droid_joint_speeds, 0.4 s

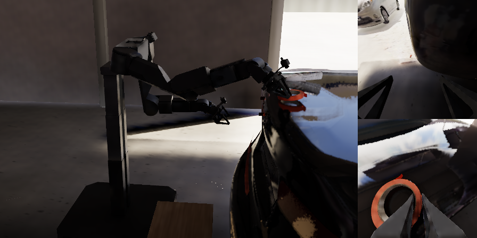R joints -78 30 26 -38 -32 -15 57, 835 -494 1134, 75 -31 -58, -42 -91 -5, 17. L joints 6 -8 1 86 0 -1 -34, 611 269 748, 85 8 -52, 2 -99 -13, 99. Torso joints 80. Base. Camera 603 -2054 1590, -12 93 -34, 99 12 0

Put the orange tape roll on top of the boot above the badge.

[-0.01, -0.03, 0.00, 0.00, -0.01, 0.00, -0.01, 1.00, 0.00, 0.00, 0.00, 0.00, 0.00, 0.00, 0.00, 0.01, 0.000, 0.000, 0.000, 0.000]
